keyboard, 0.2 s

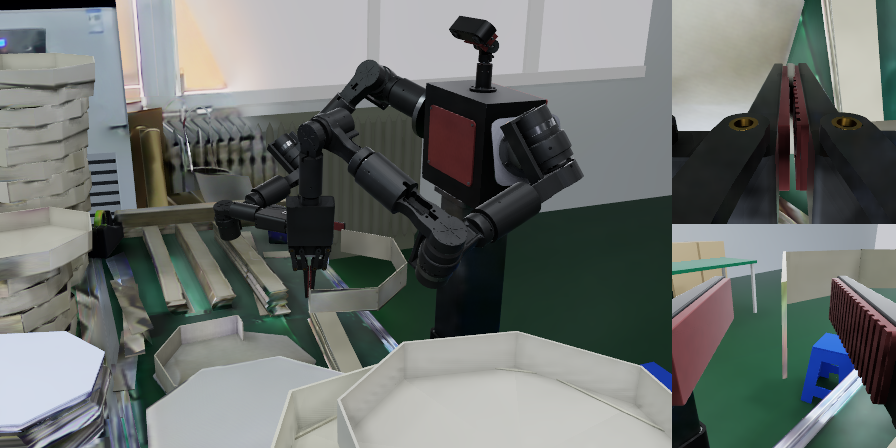R -3 681 1818, 86 0 -51, -51 1 -86, 51. L -57 687 1474, -3 98 21, 100 1 8, 2. Camera 920, 0 34 94, 100 0 0

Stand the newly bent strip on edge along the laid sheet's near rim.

R> a5 r9 w9 e1 z35 L> x2
